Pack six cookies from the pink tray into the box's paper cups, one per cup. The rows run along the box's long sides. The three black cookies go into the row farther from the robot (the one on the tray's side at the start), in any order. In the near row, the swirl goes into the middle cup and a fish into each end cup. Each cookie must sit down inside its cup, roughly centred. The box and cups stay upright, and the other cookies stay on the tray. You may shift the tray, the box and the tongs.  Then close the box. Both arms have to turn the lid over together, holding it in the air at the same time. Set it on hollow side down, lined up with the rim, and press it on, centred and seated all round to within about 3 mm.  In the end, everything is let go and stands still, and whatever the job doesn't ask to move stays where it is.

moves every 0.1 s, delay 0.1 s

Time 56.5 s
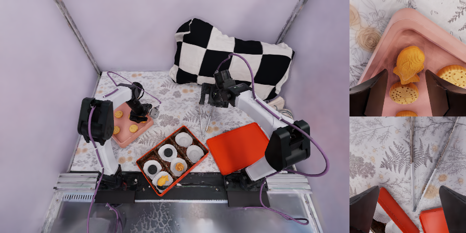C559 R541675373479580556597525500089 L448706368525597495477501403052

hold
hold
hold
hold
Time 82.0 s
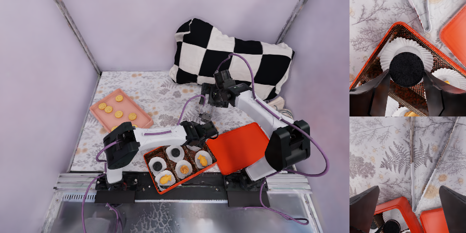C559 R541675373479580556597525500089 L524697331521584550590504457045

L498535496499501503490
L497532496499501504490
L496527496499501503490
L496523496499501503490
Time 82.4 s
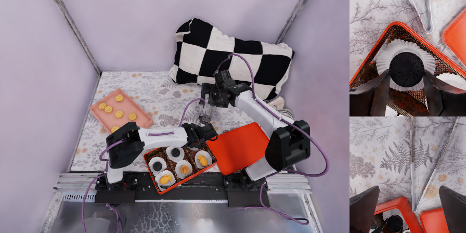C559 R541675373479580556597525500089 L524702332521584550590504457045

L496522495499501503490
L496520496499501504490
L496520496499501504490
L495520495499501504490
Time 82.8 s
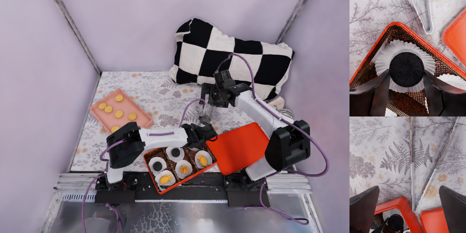C559 R541675373479580556597525500089 L524702332521584550590504457045

L495519495499501504490
L496513497
L499505500
L501499501
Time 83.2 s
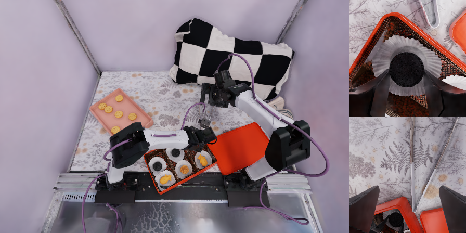C559 R541675373479580556597525500089 L523707330518585549589507456045

L501498501
L500498501
hold
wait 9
R509500497499494499500 L500499500500500500514
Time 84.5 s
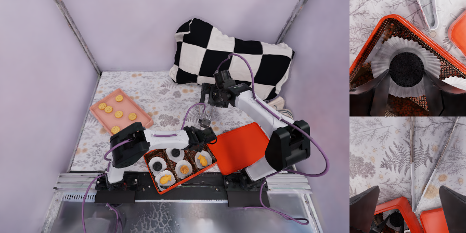C559 R541675373479580556597525500089 L523707330518585549589507456045

R517500494498488499500 L500499500500500500509
R543500491499481498500 L497494499499500501507
R564500488499477497500 L494489498499500502500
R570503482499471489492 L494476496498503503500
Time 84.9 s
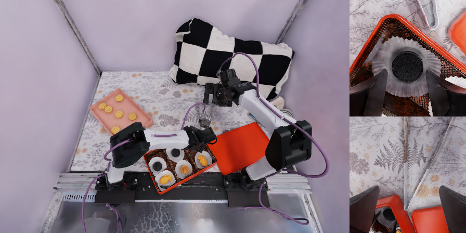C559 R548675374475581553597525507089 L523708330518585549589507456053

R563506476498464482492 L496462494497506503500
R546511471496454475484 L500452495492520504500
R536512470493447471490 L502448495487534505500
R535511473493443472482 L492462504482543507490
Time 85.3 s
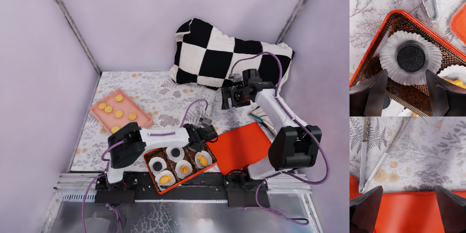C559 R569677369476586545594509533076 L522700329517587546585511449053

R537513477491442473489 L481477512480547509490
R538517475489440476481 L475491517480546509486
R538519474488439479488 L478497518481543508492
R537517474487439484481 L491509511487531504493
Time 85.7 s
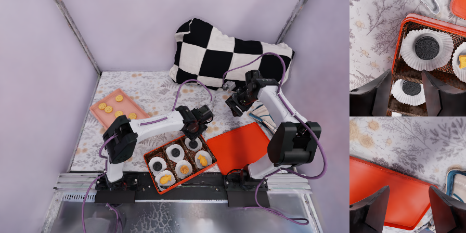C559 R579681363480594527565492575055 L516692338522594526562507422040

R537516475487441487489 L499522504491519501500
R529512480488454492488 L502530494493510500500
R521510484490467496495 L503532492494506499500
R511505488493480499500 L504530492494504499500
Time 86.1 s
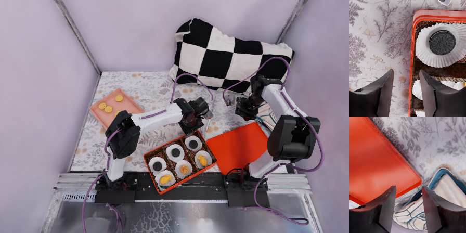C559 R589686358484598509522495597038 L513695342522596517548505412036

R505502491495488500500 L504527492494503499500
R502500493495493501500 L505519493495503498500
R501500493495496501500 L506513493495503498500
R500500493495498501500 L505510493495503498500
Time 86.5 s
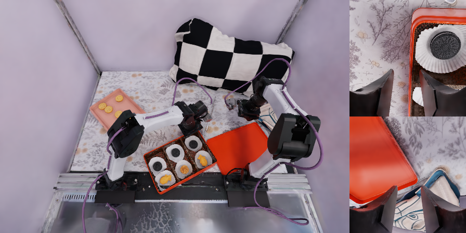C559 R591686358485599506509495599036 L513700341521597516547505412036

R500501492495499501500 L505510493495503498500
R500501493496500501500 L505510493495502498500
R500501494497500501500 L505510493495502498500
R500500497 L504509494496502498500
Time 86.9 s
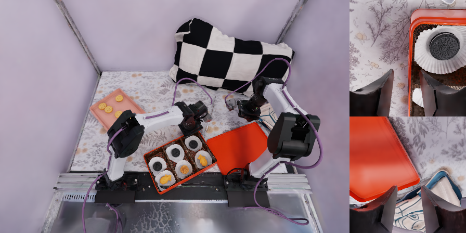C559 R592687356484599503508499600036 L513700341521597515546504411036

L502507495497502499500
L501503497
hold
hold
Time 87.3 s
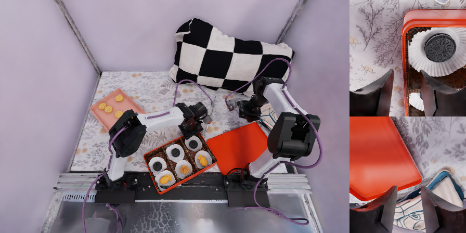C559 R592686356484599501508500600036 L514702339523597511545500411036

hold
hold
L500499501500499500464
L500499501500499500464
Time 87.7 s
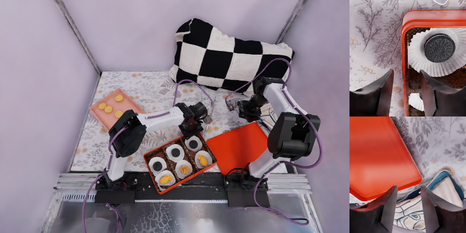C559 R592686356484599501508500600036 L514702339523597511544500410030

L500499501500499500476
L499499500501499501493
L499499501501499501493
L499499501501499501493
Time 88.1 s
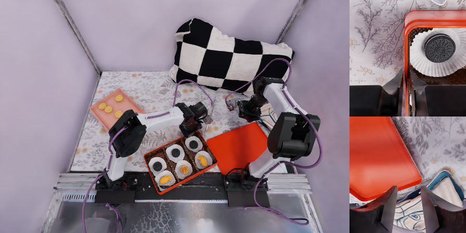C559 R592686356484599501508500600036 L514702339523597511544499410007

L496499503501498500493
L495499504501497500493
L488499508501494500493
L482499510501492500493
L475499514501489500493
L470499517501487501493
L468499518501487501493
L467499518502487502493
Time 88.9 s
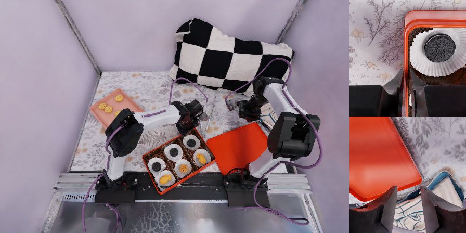C559 R592686356483599501508500600036 L509702342524596511552497415007

L467499518502487502493
L466499518502487502493
L466499517502488502493
L466499517503488502493
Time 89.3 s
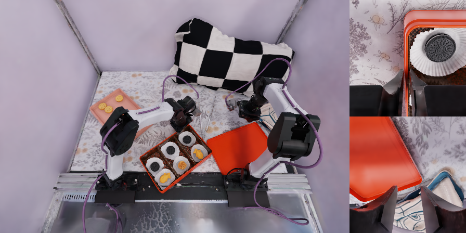C559 R592686356483599501508500600036 L503702346523596513560496420007

L467499515502488503493
L468499515502489503493
L472499512502491503493
L476499510502492503493
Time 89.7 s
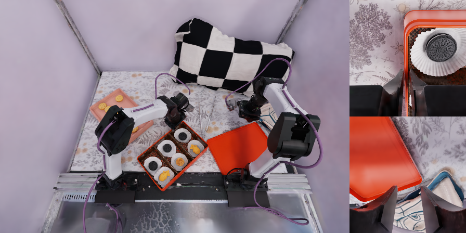C559 R592686356483599501508500600036 L496703350522597515568496426007

L482499506502495503493
L486499504502496503493
L488499503502497503493
L488499502502497503493
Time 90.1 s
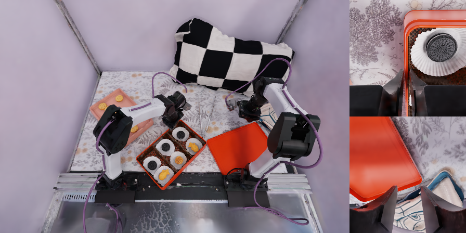C559 R592686356483599501508500600036 L494703351521597515570496429007

L488499503502497503493
L488499503502497503493
L488499503502497503493
L491499502502498502493
L494499502
L496499502
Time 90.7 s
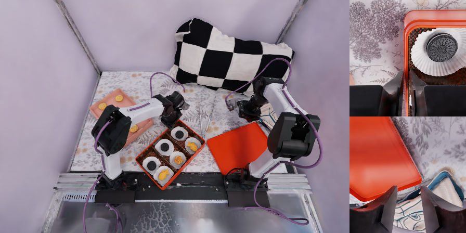C559 R592686356483599501508500600036 L492702352520597516572497431007

L497499502
L497499502
L497499502
L497499502
L498499502
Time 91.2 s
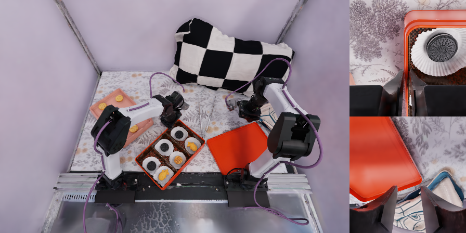C559 R592686356483599501508500600036 L491702352520597517572497431007

L498499502
L498499502
L498499502
L499499502
L499499501
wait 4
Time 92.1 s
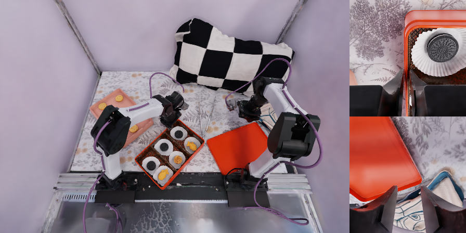C559 R592686356483599501508500600036 L491702352519597518572499431007

hold
hold
R495506501501492499500 L501499500500501500521
R490512502503484499500 L501499500500501500521
R477525496503472499500 L504487498499500498519
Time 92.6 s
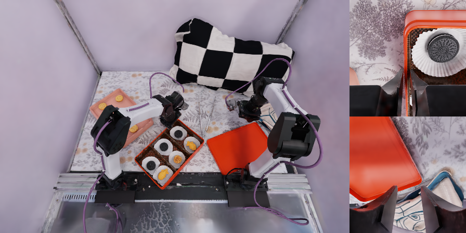C559 R591687356483599501506500600036 L489702353516597520572502431017

R465535490502462499500 L512476492495499493500
R465531488501465499500 L519469493493491478500
R472521490502471499500 L528462499494483464500
R486507498504483500500 L528461500492477453500
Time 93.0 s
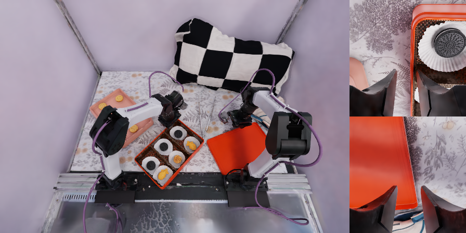C559 R582698351483598493477503597036 L488699353516597521574503433027

R494500501504491499500 L527465499490475447500
R498496502504495499500 L530467497487478444500
R498495501503497499500 L533464498486481442500
R499495499503497499500 L534456500486485439500
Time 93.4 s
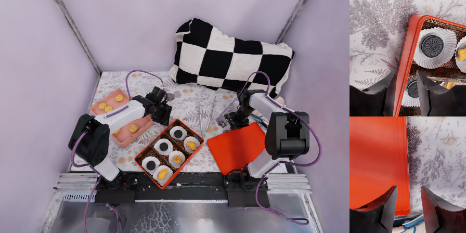C559 R580700351484598493468501595036 L486692353547584527584466458027

R499495498502497499500 L532448501486489437500
R499496498502498499500 L521454498485492440513
R500498499 L511460495484495444513
R501501498 L506456494482503443526
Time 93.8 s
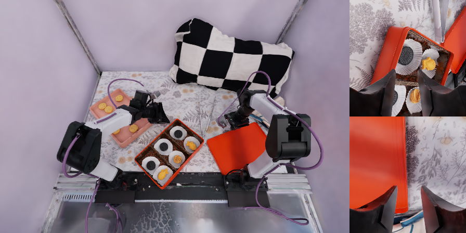C559 R580699351484599496466499594036 L487688354571563531570431478034

R501502499 L505448494483510441517
L504439495484520443533
L499441489485528449522
L495445483488532460527
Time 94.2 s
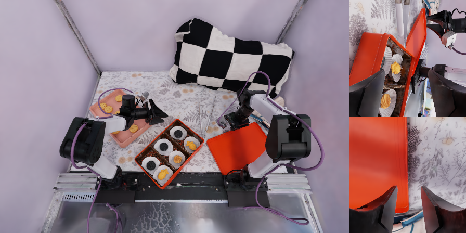C559 R580699351485599495466499594036 L485682358591529530532405496068

L491450479490534470513
L491462476494530480509
L493471477498525488500
L495479479502520494500
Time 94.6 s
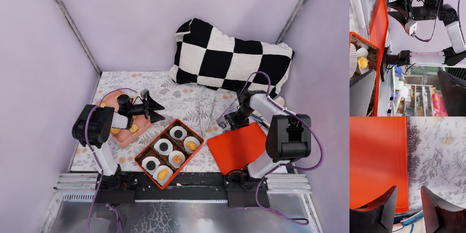C559 R580699351485599495466499594036 L484671358599502513501400504087

L496487482503516498500
L496494486502513500500
L497500489500511501500
L497502491499510502500
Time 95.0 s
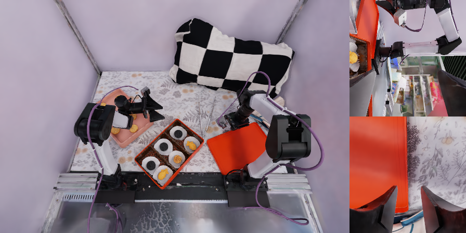C559 R580699351485599495466499594036 L484667356600498507498400501087

L497503492499509502500
L497503492499507502500
L498504493498506501500
L499504495497504501500
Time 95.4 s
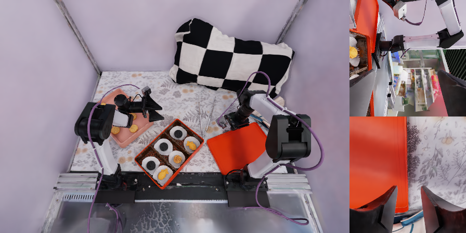C559 R580699351485599495466499594036 L483667354600499500499400500087

L500503498
hold
L500498501
L500498501
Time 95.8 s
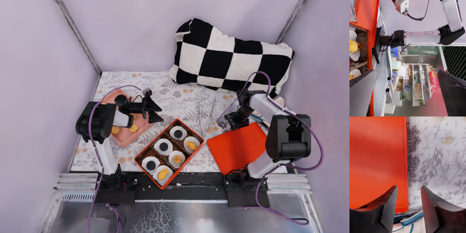C559 R580699351485599495466499594036 L483668353600500498500400502088

L500498501
L500498501
L500498501
L500498501
L500498501
L500498501
L500498501
L500498501
L500498501
L500498501
R499505501 L500498501
R498510503501500500500 L501498501
R497518502
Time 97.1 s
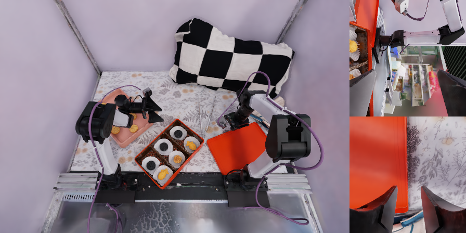C559 R580700352485599496465499594036 L483668353600500498500400503088

R496524499
R497525496
R497523497
R497520498
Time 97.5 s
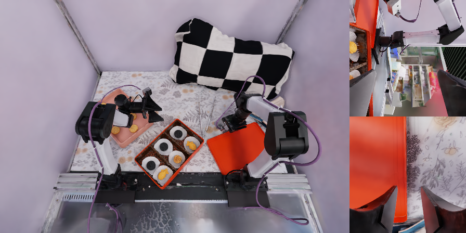C559 R579706351485599495464499593036 L483668354600500499500400503088

R497519499
R498516497499501500500
R499513496
R500508496
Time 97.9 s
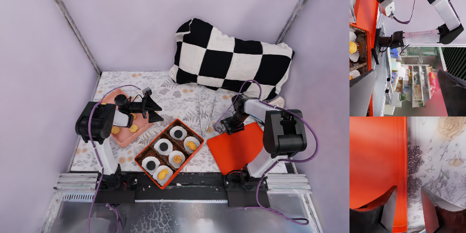C559 R578711351485599495464499593036 L483668354600500499500400503088

R500505496
R500503496
R500503496
R500503496
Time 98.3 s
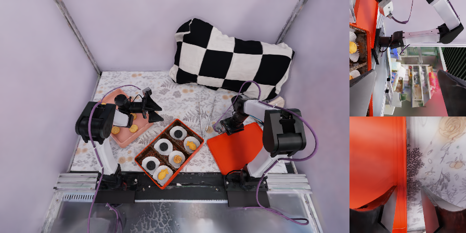C559 R578712351485599495464499593036 L483668354600500499500400503088

R500503495
R500502496
R500502497
R500502497
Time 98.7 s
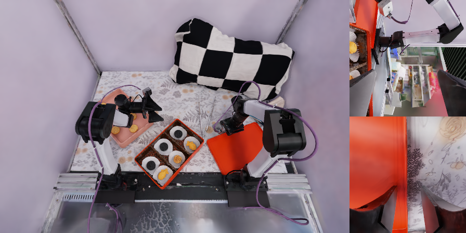C559 R578712350485599495465499594036 L483668354600500499500400503088

R500502497
R500501497
R500501497499500500464
R500501497499500500464
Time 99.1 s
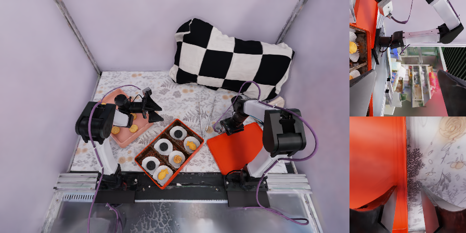C559 R578712350485599495465500594031 L483668354600500499500400503088

R499501498499500501476
R498501502
R498501501
R498501501
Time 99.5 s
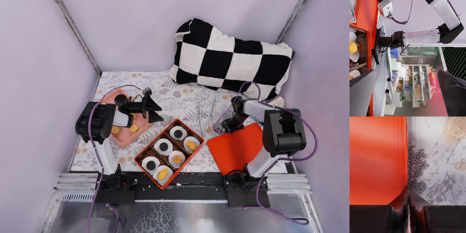C559 R578712349486599493465501594001 L483668354600500499500400502088

R499496498499500501499
R499491495
R499478494498500501500
R499465493497500501499
R500452493497502501499
R500441497499503500499
R501438496499515498499
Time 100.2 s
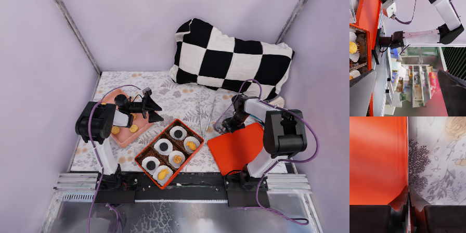C559 R578706349486599492466502594002 L483668354600500499500400502088

R501440493497527496499
R501444490496539495498
R500446493497547493498
R496448496500552492498
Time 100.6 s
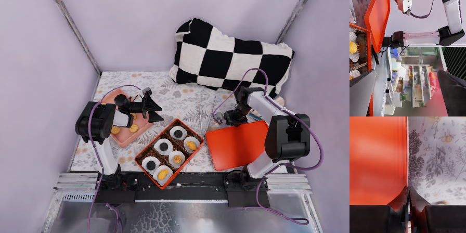C559 R577693349486599493492506600002 L483668354600500499500400502088

R492449498502554492498
R484453500503556493498
R479456501504558494498
R473459500503561496498
